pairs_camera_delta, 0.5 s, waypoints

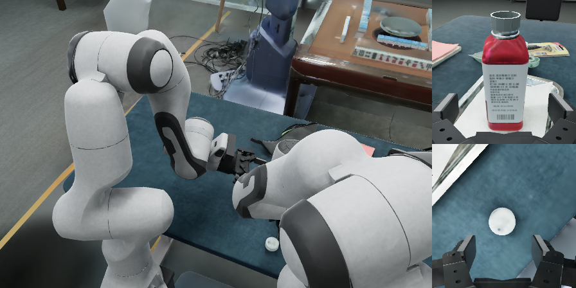R 175 239 1033, 1 71 71, 28 68 -68, 54. L 153 95 1156, 93 31 17, -11 70 -70, 85. Camera 1012, 0 -71 -71

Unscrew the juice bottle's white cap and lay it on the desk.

R: position x=-2 y=-3 z=+0 rotation rx=-0.1 ry=+0.1 rz=+0.3 grip=+1 | L: position x=+0 y=+1 z=-2 rotation rx=-0.3 ry=+0.1 rz=+0.1 grip=+1
